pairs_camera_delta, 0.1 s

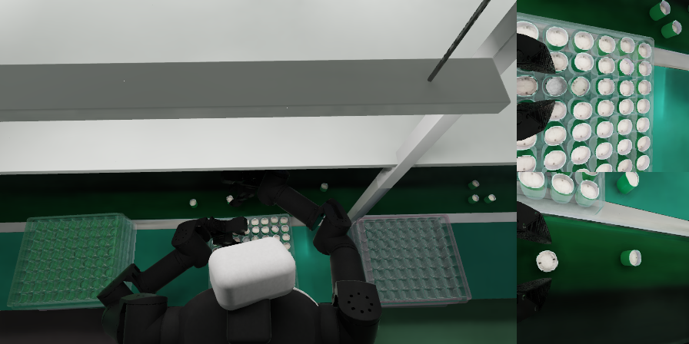R -117 108 1371, -50 39 77, -7 -91 41, 46. L -60 266 1288, 50 33 80, 7 91 -42, 34. Camera 1334, 0 -41 -91

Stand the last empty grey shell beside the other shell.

R: position x=+0 y=+1 z=+5 rotation rx=+0.0 ry=+0.1 rz=+0.0 grip=+1 | L: position x=+1 y=+1 z=+2 rotation rx=+0.0 ry=-0.1 rz=+0.0 grip=-1
